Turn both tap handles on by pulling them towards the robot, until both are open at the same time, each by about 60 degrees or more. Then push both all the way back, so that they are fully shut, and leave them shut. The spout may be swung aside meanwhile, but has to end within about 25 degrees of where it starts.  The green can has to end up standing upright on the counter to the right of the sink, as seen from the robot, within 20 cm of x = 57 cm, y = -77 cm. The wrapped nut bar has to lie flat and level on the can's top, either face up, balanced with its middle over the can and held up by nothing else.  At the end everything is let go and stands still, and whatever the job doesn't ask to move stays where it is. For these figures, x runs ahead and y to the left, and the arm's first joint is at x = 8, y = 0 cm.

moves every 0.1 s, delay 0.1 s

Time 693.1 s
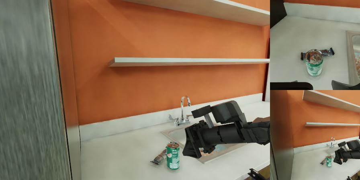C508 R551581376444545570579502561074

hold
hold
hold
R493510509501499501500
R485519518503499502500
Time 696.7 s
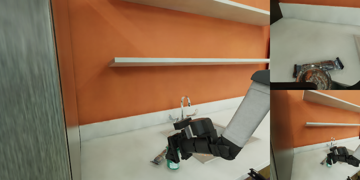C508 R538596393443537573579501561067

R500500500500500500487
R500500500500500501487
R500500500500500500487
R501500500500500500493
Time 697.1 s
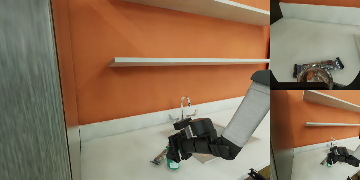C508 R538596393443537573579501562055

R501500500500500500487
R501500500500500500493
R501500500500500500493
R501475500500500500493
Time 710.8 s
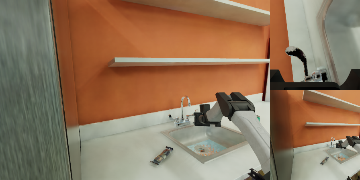C508 R611595499524533591492594468044

R499495514504499499500
R498495513503499499500
R498496512503499499500
R499496511503499499500
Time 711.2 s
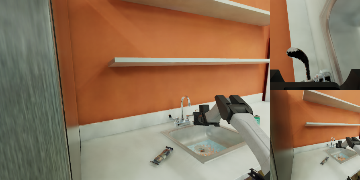C508 R611595502525530592492596471044

R499497509
R498497507
R497496505
R497496504
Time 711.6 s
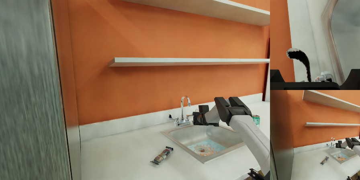C508 R611595504525528593492596473044

R497496504
R497496503
R498497502
R498499501
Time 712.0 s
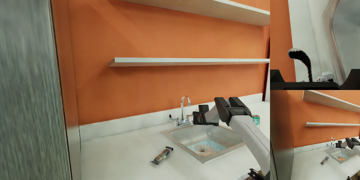C508 R611594505525528593492596474044

R498499501
hold
hold
hold
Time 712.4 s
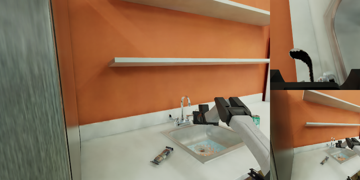C508 R611593505525527593492596474044

R499502500
hold
hold
hold
hold
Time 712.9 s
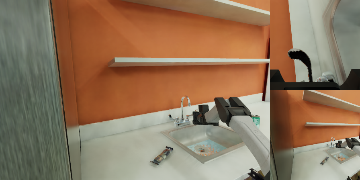C508 R611594505525527593493596474044

hold
R499502503
R499505506501500500500
R500505510503500499500
R501505513504500499500
R502503514505500499500
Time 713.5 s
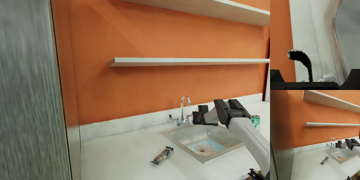C508 R612595508525525594493597476044

R502500514506500499500
R503498512506500498500
R503498511506500498500
R503499509506500498500
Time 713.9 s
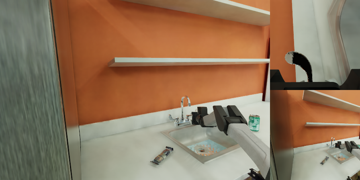C508 R612595513525519595495598482044

R503499509506500499500
R504499508506500499500
R504499507506500498500
R504498505505500499500
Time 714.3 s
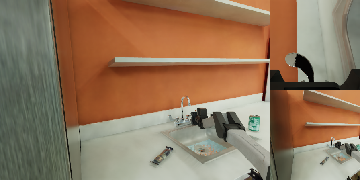C508 R613595516525511596496599489044

R504497503504500499500
R503498501
R503498500
R503498500
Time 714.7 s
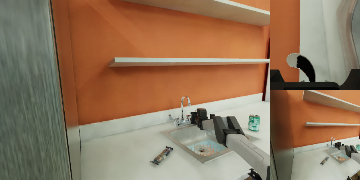C508 R613594517525507597498600493044

R503498500
R503499500
R503500499
R503502499
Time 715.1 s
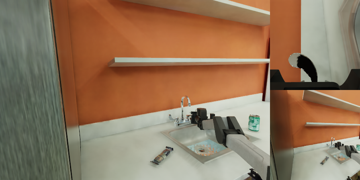C508 R613593517525506597498600494044

R501503499
R500502499
R500502500
R500503499
R500503500
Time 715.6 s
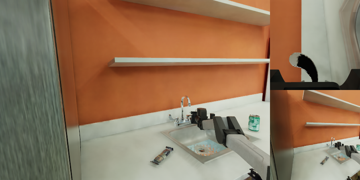C508 R613593517525506597498600494044

R500503500
hold
hold
hold
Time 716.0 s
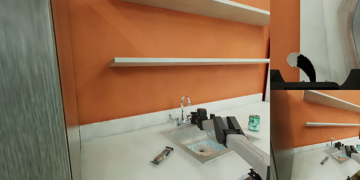C508 R613594517525507597498600493044

hold
R500498500
R501497500
R500498500
R500498500500500500495
R500498500500500500495
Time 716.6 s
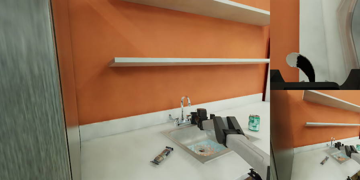C508 R613595517525507597498600493043

R500498500500500500490
R500498500500500500490
R500498500500500500490
R500498500500500500490
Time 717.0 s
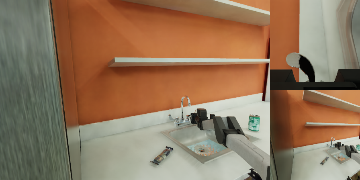C508 R613595517525507597498600493025

R501498500500500500495
R500499500500500500491
R500502500499500500492
R500502500499500500494
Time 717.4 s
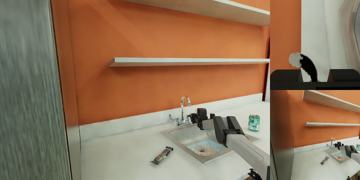C508 R613593517525506597498600494011

R500503500499500500495
R501503500499500500495
R500503500499500500495
R501499495495502501505
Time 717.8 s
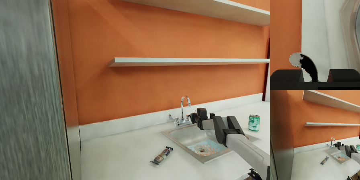C508 R613593517525506597498600494010

R502496489491504502500
R500496481489507504500
R499493476490510505500
R501493483494510503500
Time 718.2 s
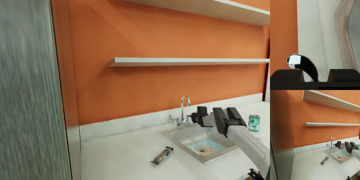C508 R612593513526517595496598483010

R498493485496510502500
R496494486497509500500
R495495485496509499500
R497495488497507497500
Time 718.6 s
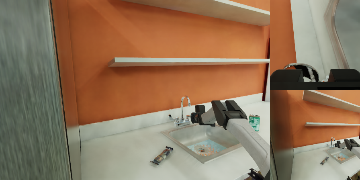C508 R610593508533524591488597479011

R497497490497506497500
R497498491497506496500
R497500491497506496500
R496501491497506496500
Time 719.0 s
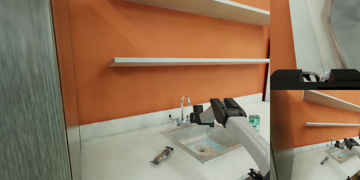C508 R609593507536526589486597478011

R495502491497506496500
R495503491497506496500
R497503492497505496500
R498503493497504496500
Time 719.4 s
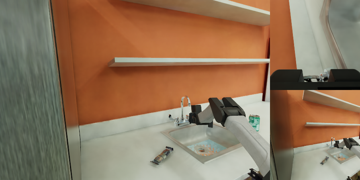C508 R607593506540526588486596478010

R499503493497503497500
R499503494497502497500
R499503494497502497500
R499503494497502497500
R499503494497502497500
R499503494497502497500
R499503494497502497500
R499503494497502497500
R499503494497502497500
R499503494497502497500
R499503494497502497500
R499503494497502497535
